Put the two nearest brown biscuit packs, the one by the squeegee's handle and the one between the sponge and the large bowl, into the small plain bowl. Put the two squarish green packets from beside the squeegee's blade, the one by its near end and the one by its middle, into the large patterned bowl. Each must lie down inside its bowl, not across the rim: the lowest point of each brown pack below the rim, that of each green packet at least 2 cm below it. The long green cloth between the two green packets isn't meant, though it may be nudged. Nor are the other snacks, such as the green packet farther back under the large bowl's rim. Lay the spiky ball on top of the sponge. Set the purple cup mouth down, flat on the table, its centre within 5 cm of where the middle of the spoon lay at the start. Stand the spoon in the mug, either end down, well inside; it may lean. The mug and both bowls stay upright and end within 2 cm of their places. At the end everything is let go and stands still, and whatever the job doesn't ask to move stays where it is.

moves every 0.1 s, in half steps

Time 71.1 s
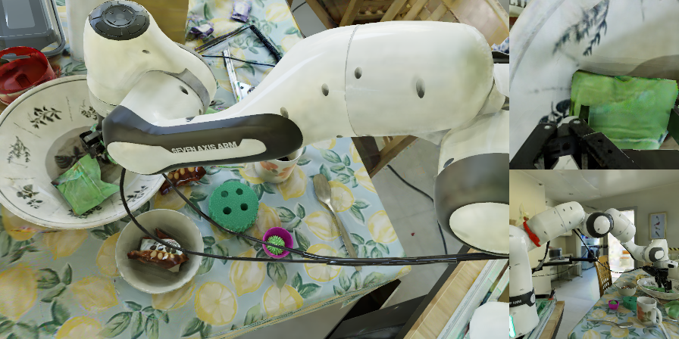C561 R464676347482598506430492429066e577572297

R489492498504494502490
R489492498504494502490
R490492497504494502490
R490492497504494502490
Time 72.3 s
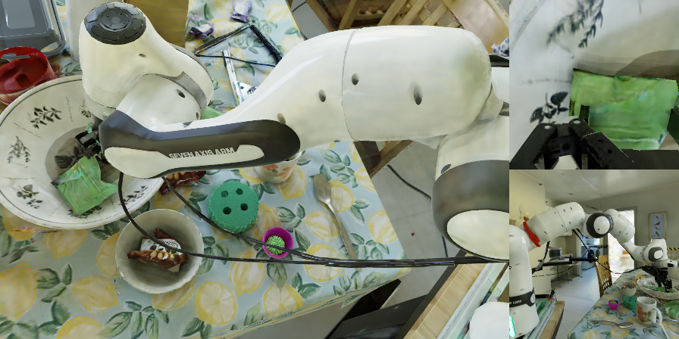C561 R462675347481598508432493427066e576572296

hold
hold
hold
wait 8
R502498499498500501517
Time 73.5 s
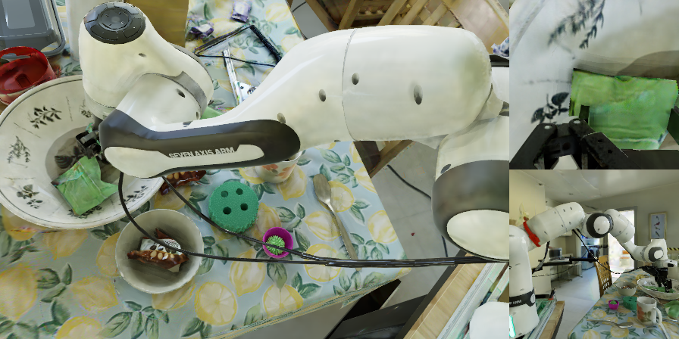C561 R463675347481598508432493427066e576572296

R500496497498500501517
R500496497498500501517
R502496499498500501511
R502474499
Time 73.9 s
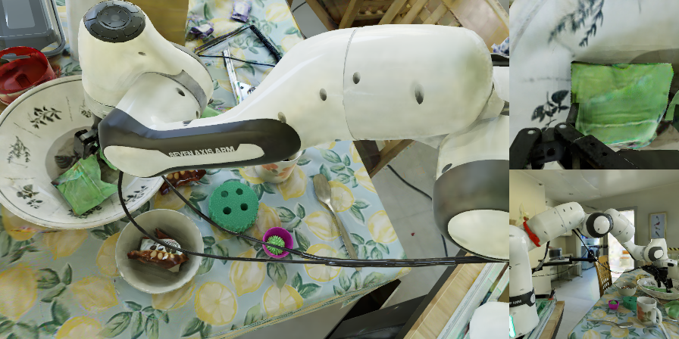C561 R462674347481598508432493427083e577571296

R503456498
R515436494500494500500
R529426492500488500500
R545444487499472498500
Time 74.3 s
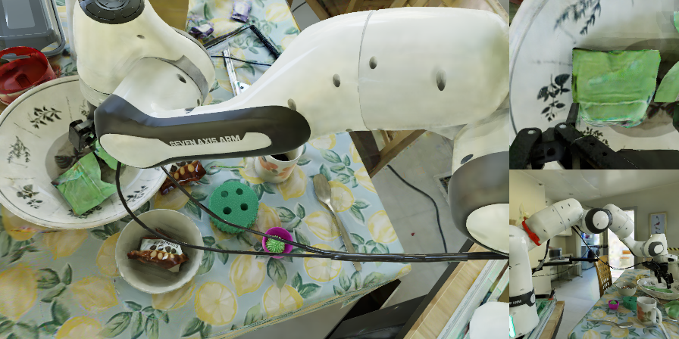C561 R462666347480598509434493425083e578566295

R557466487499460498500
R568488486502452499500
R571502486503448500500
R571506486504446502500
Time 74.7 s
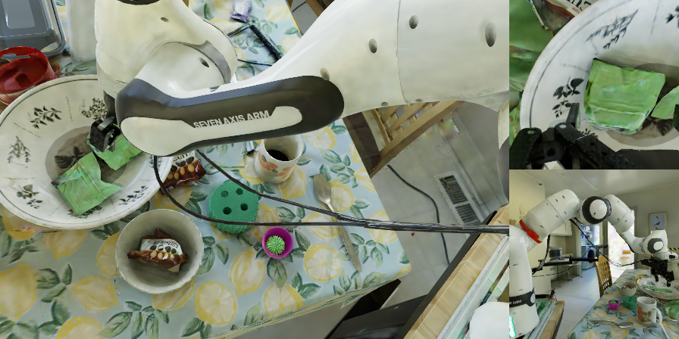C561 R470663346480598504453494412083e583556298

R572504483505446504500
R570500484503446505500
R570498484505446507500
R570496484505446507500
